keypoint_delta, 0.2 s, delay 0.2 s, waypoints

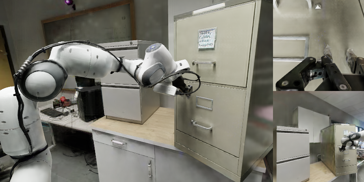R 248 243 807, 53 74 42, -60 -3 80, 35. Camera 602, -1 24 97, 100 6 0

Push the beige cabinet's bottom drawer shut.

R465490476535495460470499540
